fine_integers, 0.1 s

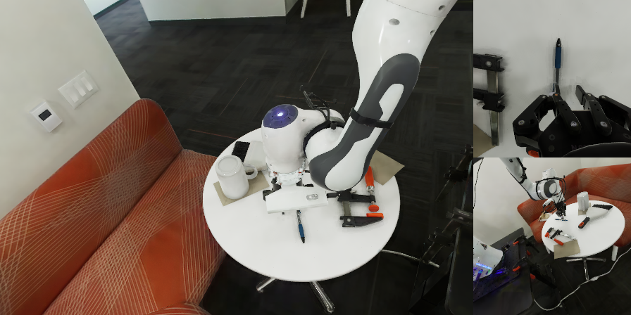R 563 179 28, -2 0 -100, 83 56 -1, 38. Camera 364 535 703, 49 -50 -72, -83 -53 -19
56278,17939,2789,-14575,-27623,84,3785

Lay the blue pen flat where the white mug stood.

53701,18410,3931,-14627,-27720,90,3795
